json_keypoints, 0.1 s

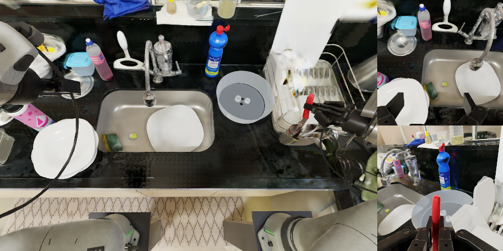R 406 -379 382, 66 65 -38, 65 -74 -15, 11. L 352 363 536, 48 -2 -88, 3 -100 4, 88. Camera 67 56 953, 42 -3 -91, -1 -100 2
{"right": {"points": [326.9, -456.9, 427.3, 395.6, -367.2, 383.9, 415.9, -390.4, 379.3]}, "left": {"points": [294.5, 365.4, 641.2, 353.9, 309.0, 538.1, 350.7, 417.0, 533.9]}}

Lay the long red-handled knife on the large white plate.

{"right": {"points": [342.1, -452.4, 476.0, 414.4, -366.6, 432.3, 427.5, -381.4, 429.3]}}
